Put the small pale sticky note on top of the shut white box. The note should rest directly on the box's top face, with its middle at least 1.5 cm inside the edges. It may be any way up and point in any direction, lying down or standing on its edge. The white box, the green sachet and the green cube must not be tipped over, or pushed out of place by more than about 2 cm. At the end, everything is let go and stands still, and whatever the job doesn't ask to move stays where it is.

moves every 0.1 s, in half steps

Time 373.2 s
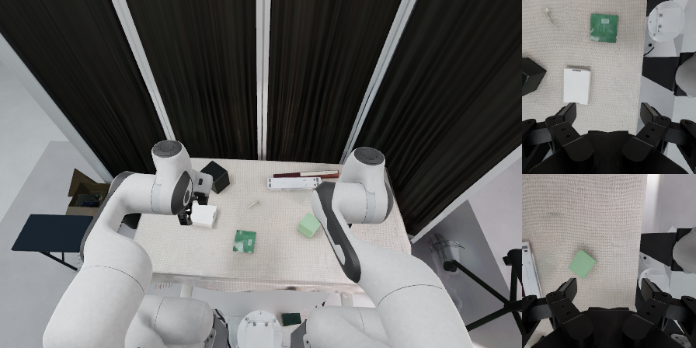C555 R566711351500600498495498400085e559626233 L444712360498600500492500400085e435626242

L511510509500496500460
L521520519500492500460
L540538533500486500460
L557556544498482498468
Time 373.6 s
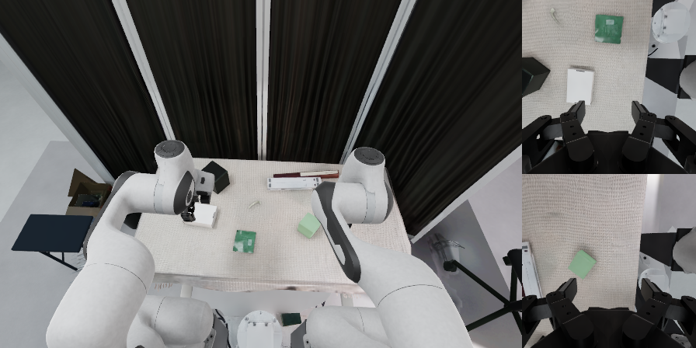C555 R566711351500600498495498400085e559626233 L445712362498600502494502400062e435626243

L561564548496480498478
L563570552494478498488
L566570556494476498500
L568568560494476498500
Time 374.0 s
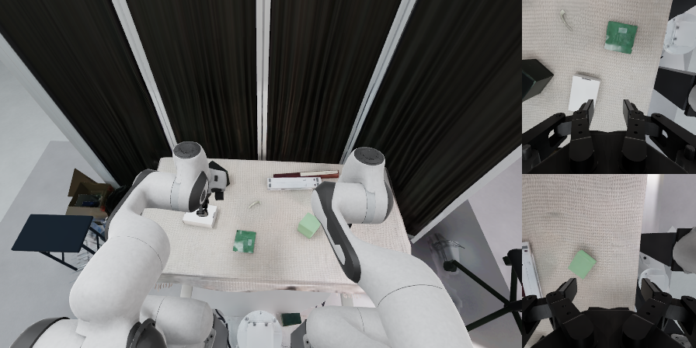C555 R566711351500600498495498400085e559626233 L454721369498600502504502400040e437622255

L557554548494482498500
L557554550494480498500
L559556552496478496500
L566562558496476496500
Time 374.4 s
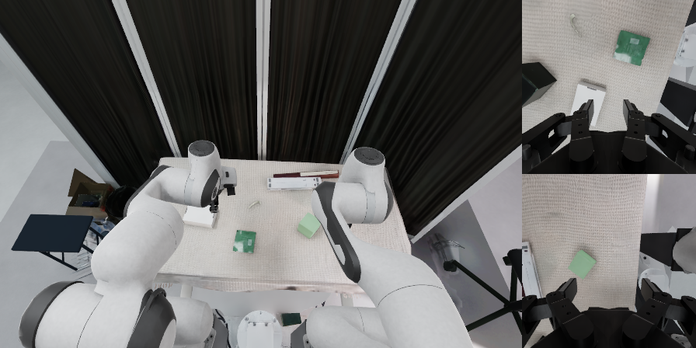C555 R566711351500600498495498400085e559626233 L461728376498600502512502401040e440619266

L555552547496482496500
L557556548494480498500
L561560552496478498500
L568564558496476498500
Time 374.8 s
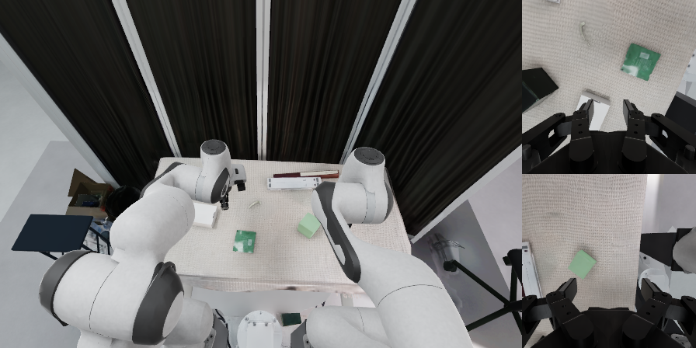C555 R566711351500600498495498400085e559626233 L468734381499600502520502402040e441618276

L555556549496482498500
L553560551496482500500
L554562557496480500500
L560566562496478500500
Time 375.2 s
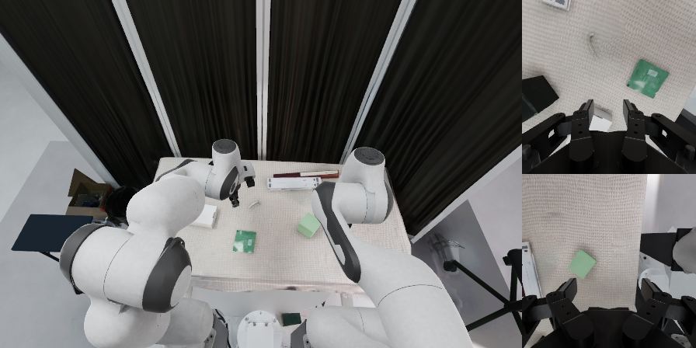C555 R566711351500600498495498400085e559626233 L476741388500600501529501404040e443620289

L551558551496482500500
L554562553496482500500
L556566555498480500500
L562570560498478502500
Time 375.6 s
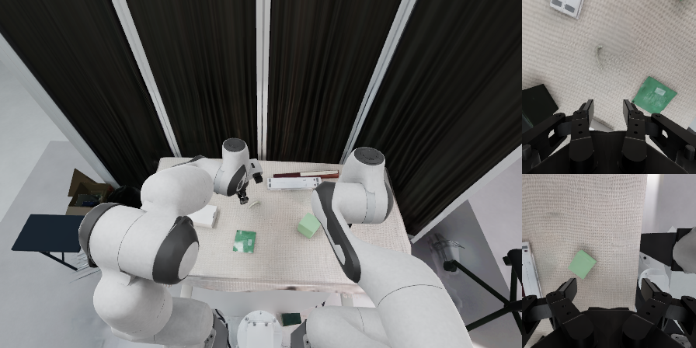C555 R566711351500600498495498400085e559626233 L483748394500600501538501407040e445622301

L551560549498482502500
L553568549496480500500
L551574549498478500500
L549578551498476500500
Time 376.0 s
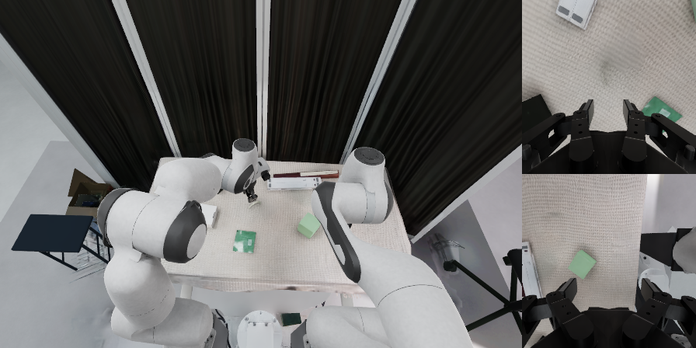C555 R566711351500600498495498400085e559626233 L490754399501600500545500411040e447626310

L539566542498482500500
L528568534498488502500
L520564529498494502500
L516562525
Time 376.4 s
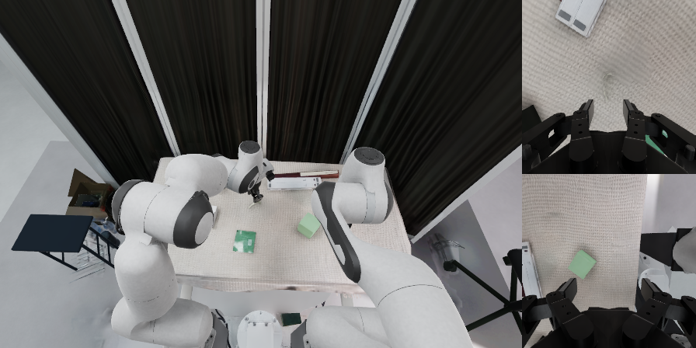C555 R566711351500600498495498400085e559626233 L495763403501600500550499414040e449631319

L514556523
L511550521
L509540517
L505536516
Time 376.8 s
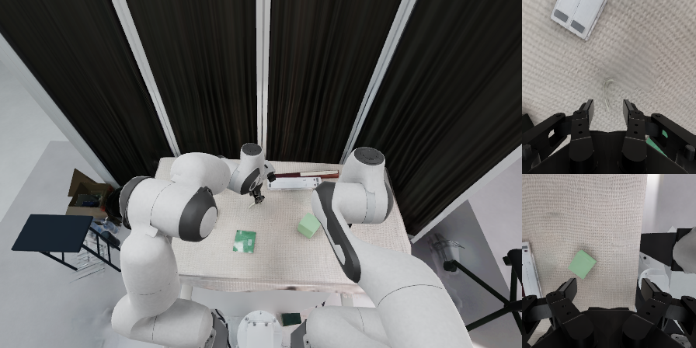C555 R566711351500600498495498400085e559626233 L496768405501600499550499414040e451634324

L505534512
L503534510
L503534510
L503536510
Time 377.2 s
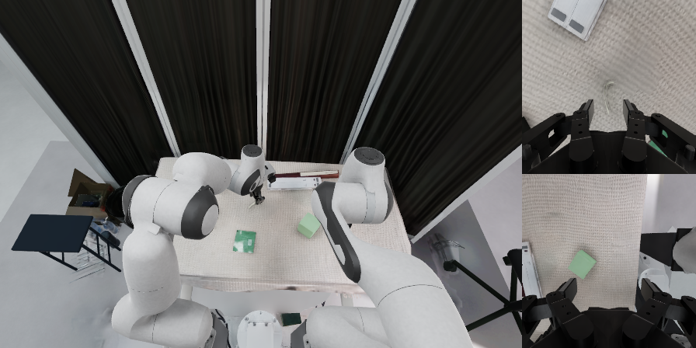C555 R566711351500600498495498400085e559626233 L497770405501600499550499414040e451635325

L501532510
L501526508
L501522508
L501516508
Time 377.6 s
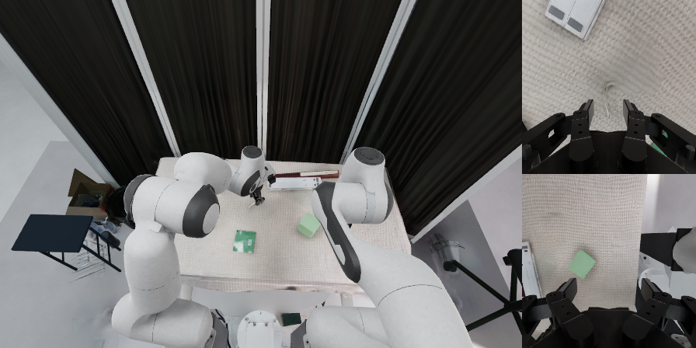C555 R566711351500600498495498400085e559626233 L497773405501600499550498414040e451637326

L501516508
L501516508
L502514506
L502512506
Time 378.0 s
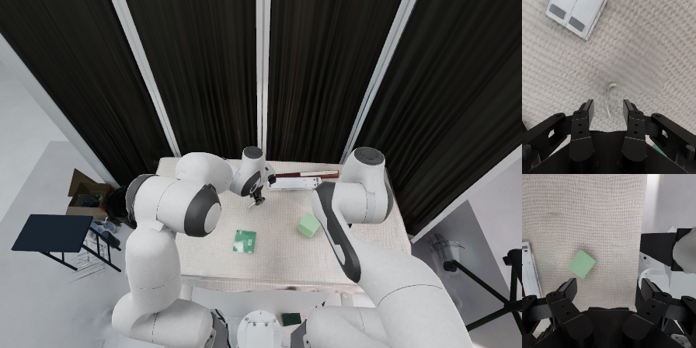C555 R566711351500600498495498400085e559626233 L497774406500600499551499414040e452637327

L502506504
hold
hold
L498496500
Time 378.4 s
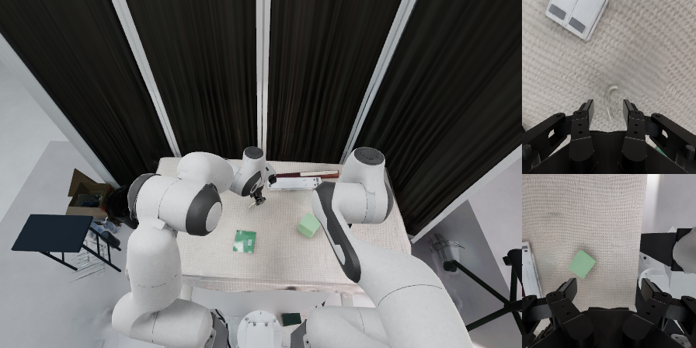C555 R566711351500600498495498400085e559626233 L497775407500600499551499414040e452638328

L498496498
L498498496
L498498496
L498498496
L498498496
L498498496
L498498496
L498498496
L498498496
L498498496
L498498496
L498498496
L498498496
L498498496
L496514498
L494530498500498500500
L494542500
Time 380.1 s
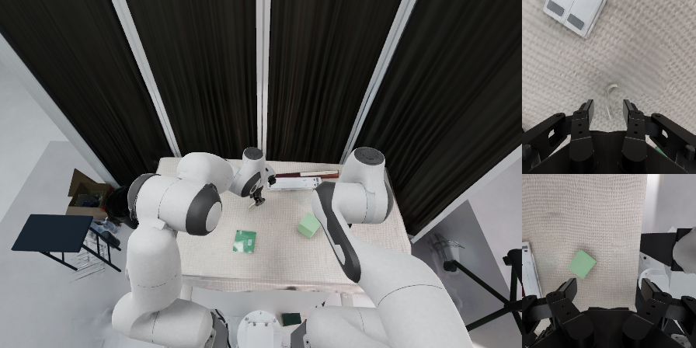C555 R566711351500600498495498400085e559626233 L496776406500600499551499414040e452638328

L498554504
L502546506
L507536508
L508524507
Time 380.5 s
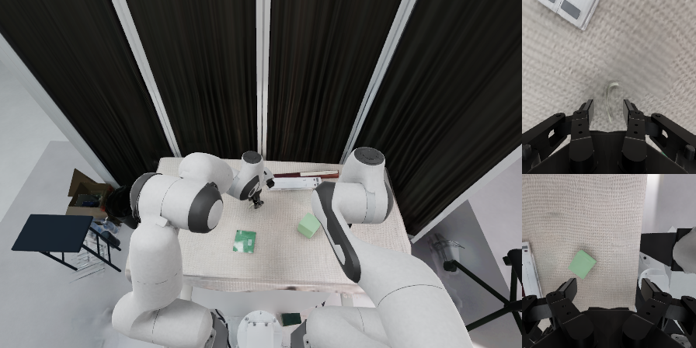C555 R566711351500600498495498400085e559626233 L495780405500600499552499414040e453640330

L509516509
L509512511502498500460
L509512511502498500460
L507510510500500500463
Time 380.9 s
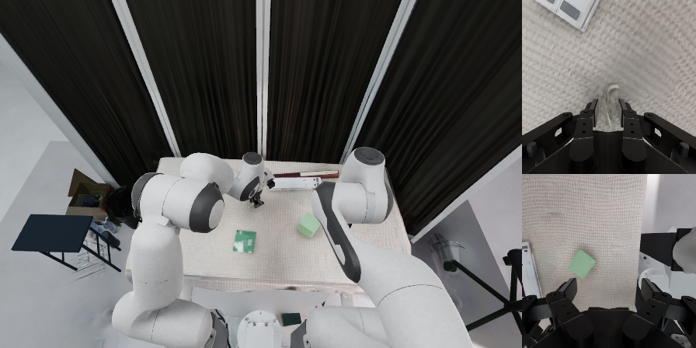C555 R566711351500600498495498400085e559626233 L496781405500600500552500415027e453640331

L505508510500500500473
L503504508500500500482
L500500506500500500492
hold
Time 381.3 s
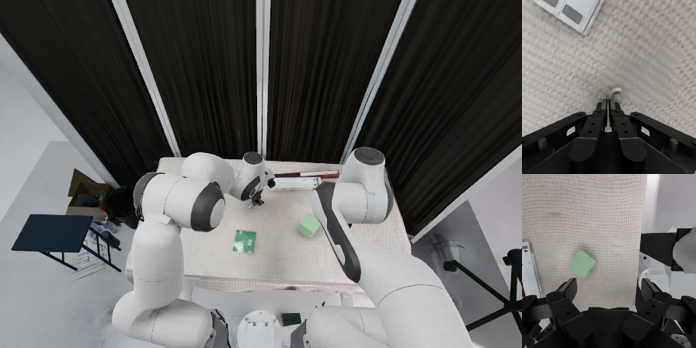C555 R566711351500600498495498400085e559626233 L496782407500600500552500415003e454642332

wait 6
L498486496
L498472496
L498442496
L498410496
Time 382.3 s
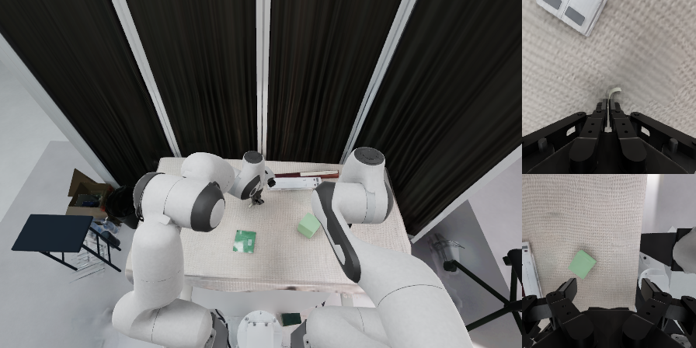C555 R566711351500600498495498400085e559626233 L496780407500600500552500415003e453641331

L500390494
L501382490
L501410486
L499442482
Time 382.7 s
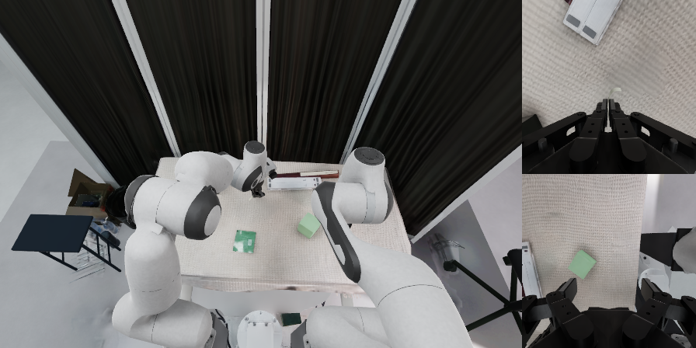C555 R566711351500600498495498400085e559626233 L497767409498600501553502415003e452636325

L497472480
L495488478496502496497
L497494478496502496497
L497492480496502496497
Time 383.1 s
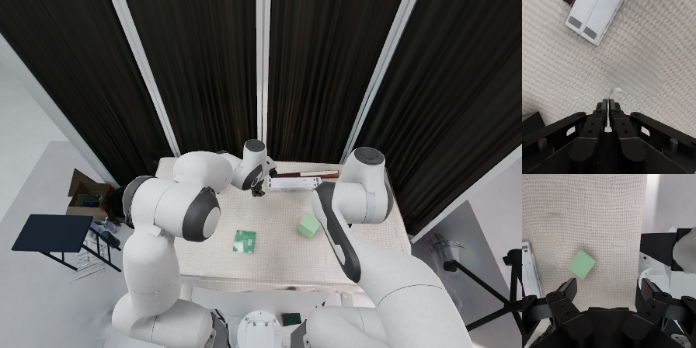C555 R566711351500600498495498400085e559626233 L497766409498600501553502415003e452635324

L497490482
L495488486
L495488492
L496492494
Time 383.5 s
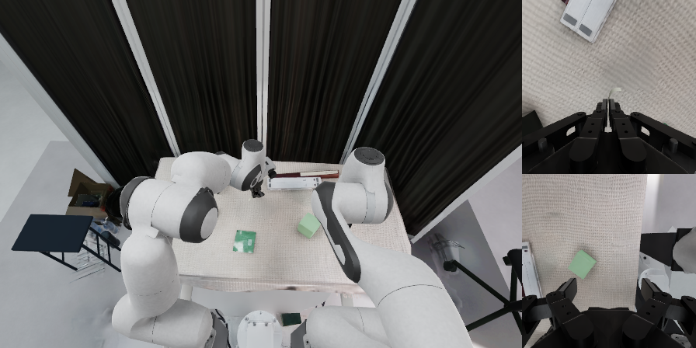C555 R566711351500600498495498400085e559626233 L496765407500600500552500415003e451634323

L498496498
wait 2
L502504502
L502504502
L502504504
L502504504
L502504504
L502504504
L502504504
L502504504
L502504504
L502504504
L502502504
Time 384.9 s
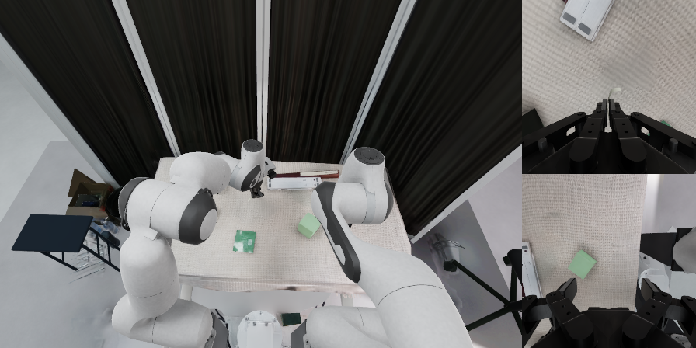C555 R566711351500600498495498400085e559626233 L496764406500600500552500415003e451633322

L502502504
L502500504
L502500504
L502500506
L488498501
L474498498
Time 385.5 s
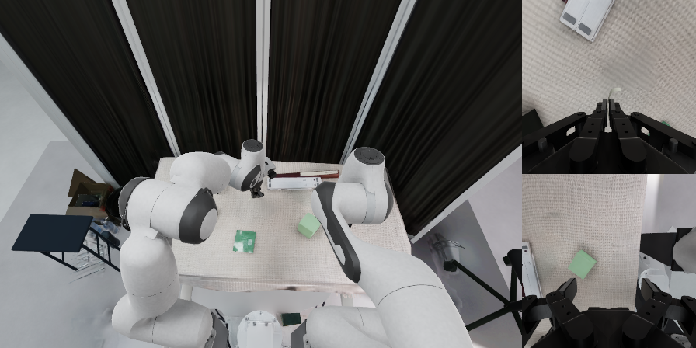C555 R566711351500600498495498400085e559626233 L496765406500600500552500415003e451633322

L445496490
L417494483
L420494479
L410488472
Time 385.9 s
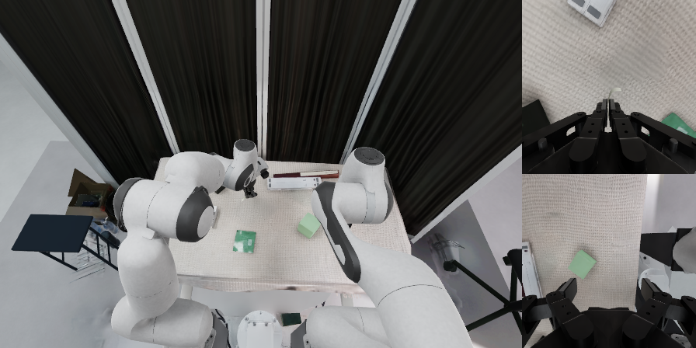C555 R566711351500600498495498400085e559626233 L487766407500600498553499415003e448633322

L408482466
L405478462
L399476458
L395476457
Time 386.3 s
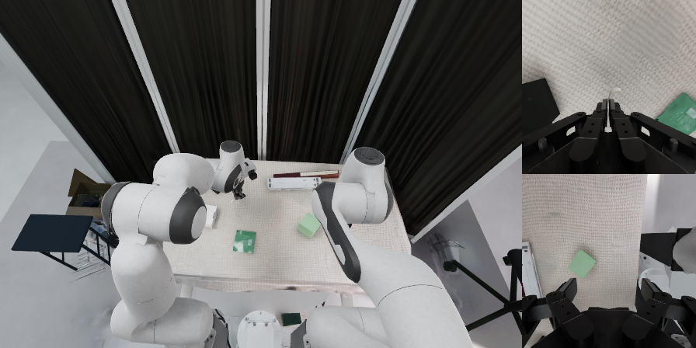C555 R566711351500600498495498400085e559626233 L475765405500600498553498415003e445630319

L397478457
L397480457
L397480457
L401480456
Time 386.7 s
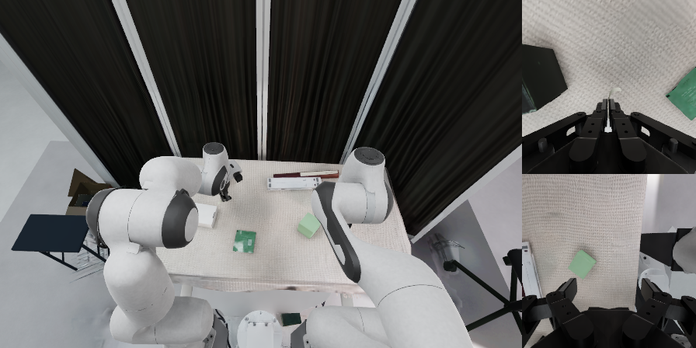C555 R566711351500600498495498400085e559626233 L461764402500600498553498415003e441627314

L399482456
L399484456
L403488458
L405500458
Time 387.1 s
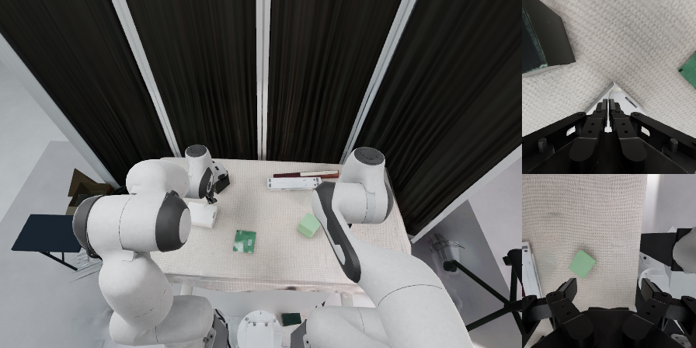C555 R566711351500600498495498400085e559626233 L447763399500600498553499415003e438626311

L407512458
L431522462
L456528469
L480526475
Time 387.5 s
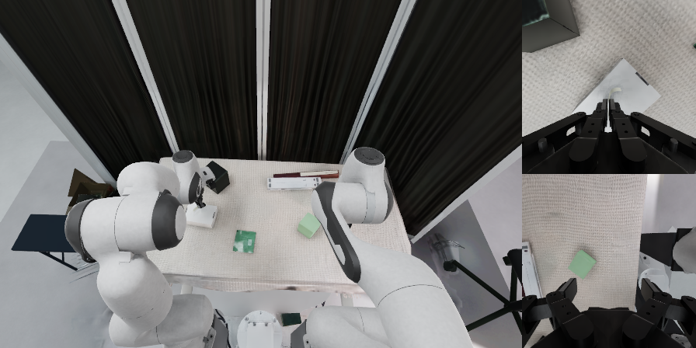C555 R566711351500600498495498400085e559626233 L437766396500600499553499415003e436625310

L495526482
L497524486
L497520488
L497518490
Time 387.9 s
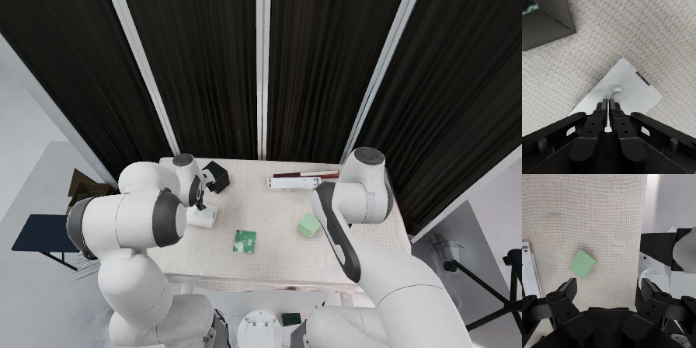C555 R566711351500600498495498400085e559626233 L437769395500600499553499415003e436626312

L495514490
L495512490
L495510490
L495506490
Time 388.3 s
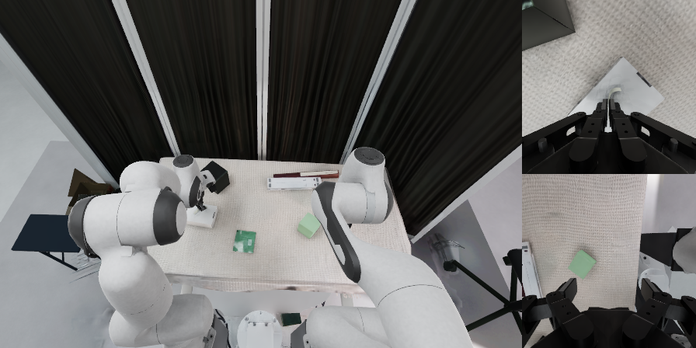C555 R566711351500600498495498400085e559626233 L437771395500600499553499415003e435627313

L495504490
L495504490502502500525
L495504490502502500525
L495504490502502500523
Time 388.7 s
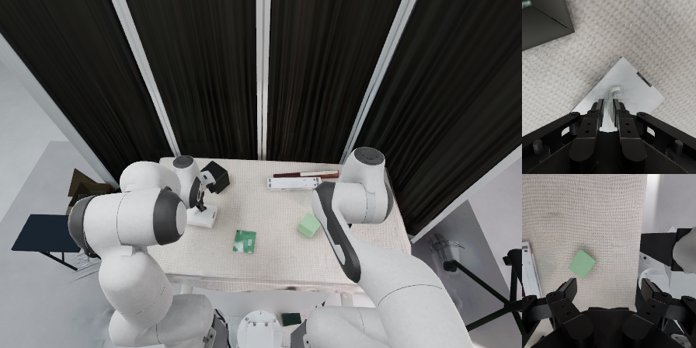C555 R566711351500600498495498400085e559626233 L437771394500600499552499415019e435627313

L495502490502502500514
L496500494500500500505
L498496496
L500494500
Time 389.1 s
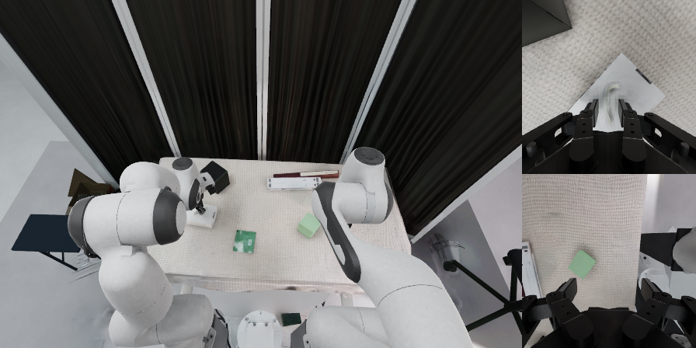C555 R566711351500600498495498400085e559626233 L436772393500600500552500415028e435627313

L502494500
L502494500
L502494500
L502494500
L502494500
L502478500
L502462498
L502424496
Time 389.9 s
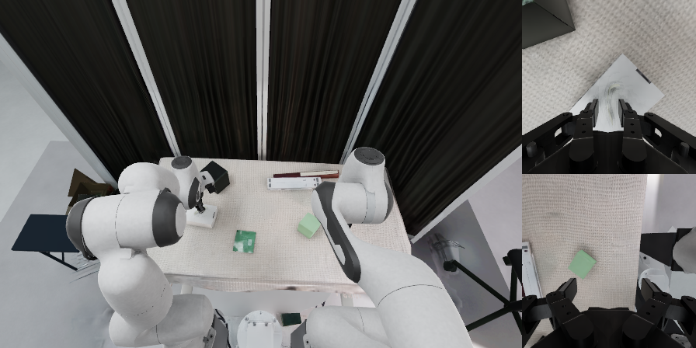C555 R566711351500600498495498400085e559626233 L436769394500600500553500415028e436626310

L502392496
L502376498
L504372498
L504410498
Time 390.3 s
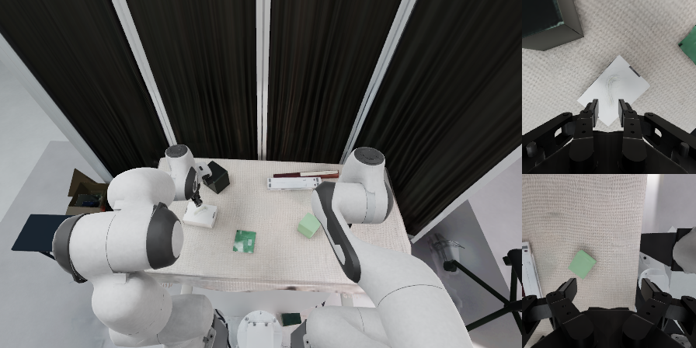C555 R566711351500600498495498400085e559626233 L436753394500600500553500415028e437621299

L504450496
L504484498
L504504498
L504510498
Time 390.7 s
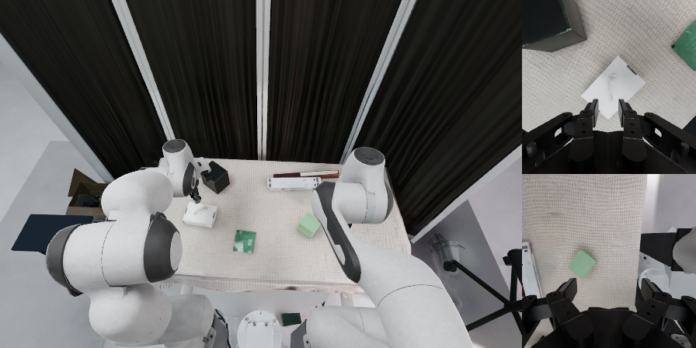C555 R566711351500600498495498400085e559626233 L436747394500600501552501415028e437620294

L504510498
L504510500
L502508502
L502506504
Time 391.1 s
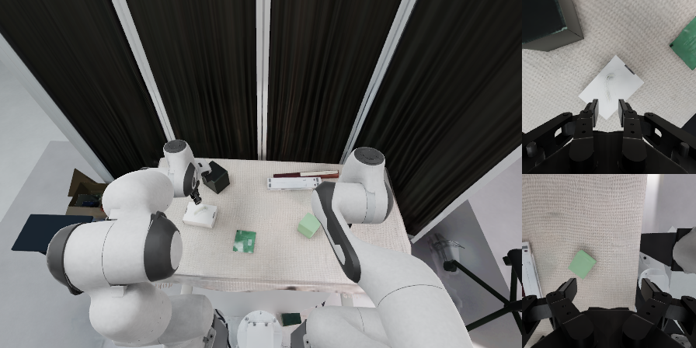C555 R566711351500600498495498400085e559626233 L436748393500600500552500415028e437620295

L500504506
L500500506
L499498508
L498498506
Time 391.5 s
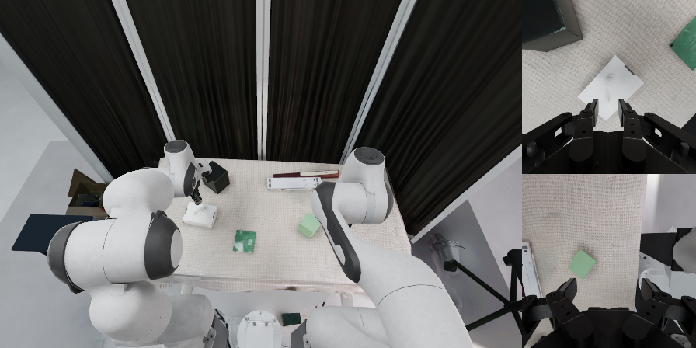C555 R566711351500600498495498400085e559626233 L436749393500600499552499415028e437620295

L498498504
hold
hold
hold
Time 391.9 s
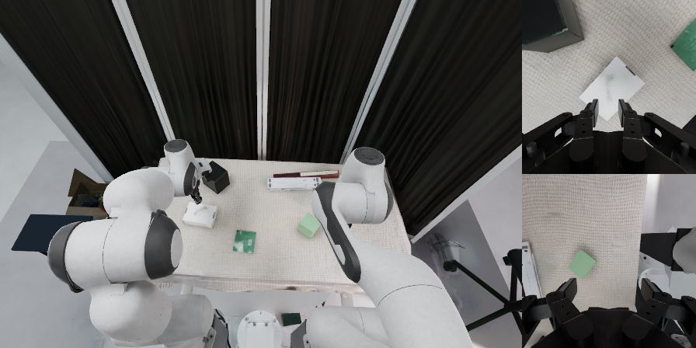C555 R566711351500600498495498400085e559626233 L436749394500600499552499415028e437620296

hold
hold
hold
hold
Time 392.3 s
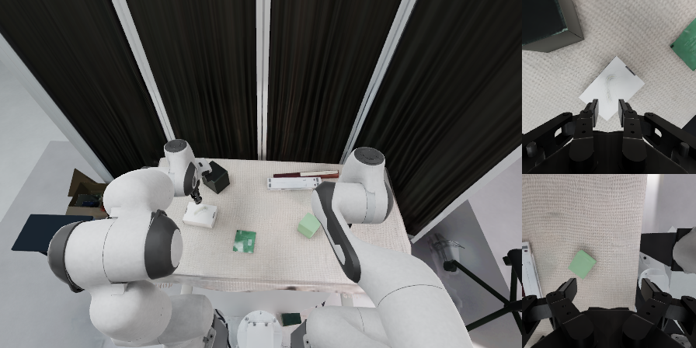C555 R566711351500600498495498400085e559626233 L436749394500600499552499415028e437620296

hold
hold
hold
hold
